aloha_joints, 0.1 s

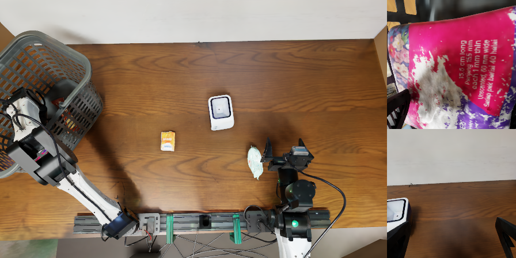R joints -3 1 1 -6 1 1, 242 -261 184, 99 -6 -9, -6 -100 2, 97. L joints 38 134 109 -73 -34 -19, 271 587 74, -44 36 -82, 69 -45 -57, 96. Camera 39 30 944, 32 0 -95, -2 -100 0
[0.672, 2.340, 1.901, -1.268, -0.585, -0.325, 0.99, -0.048, 0.010, 0.014, -0.098, 0.017, 0.010, 1.00]

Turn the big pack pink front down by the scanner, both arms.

[0.678, 2.353, 1.915, -1.280, -0.557, -0.327, 1.00, -0.048, 0.010, 0.014, -0.098, 0.017, 0.010, 1.00]
